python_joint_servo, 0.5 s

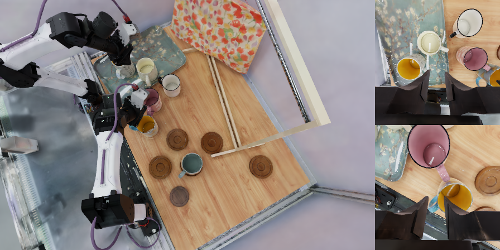R joints 71 102 86 -44 20 37, 170 81 150, 47 34 -82, 50 -86 -7, 35. L joints -7 64 74 -65 -5 -6, 243 286 244, 58 1 -81, 1 -100 -1, 35. Camera 253 -221 931, 11 20 -97, 89 -46 0
right.servo_j([1.246, 1.780, 1.501, -0.773, 0.350, 0.651])
right.gripper.move(0.035)
left.servo_j([-0.129, 1.110, 1.292, -1.135, -0.096, -0.105])
left.gripper.move(0.035)

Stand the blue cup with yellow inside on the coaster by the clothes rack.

right.servo_j([1.244, 1.810, 1.325, -0.558, 0.347, 0.640])
right.gripper.move(0.034)
left.gripper.move(0.034)
